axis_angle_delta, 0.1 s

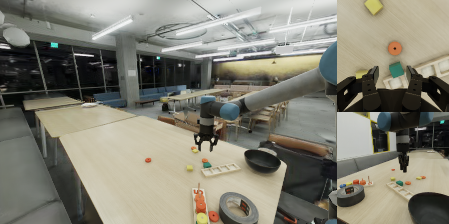R 517 -176 105, -1 -1 -100, -95 -32 1, 50. Camera 401 542 511, 42 -87 -26, -90 -43 -1

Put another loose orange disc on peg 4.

position: 0.3 -3.0 -3.4; rotation: 0.13 -0.95 -0.28 0.3; gripper: 5.0
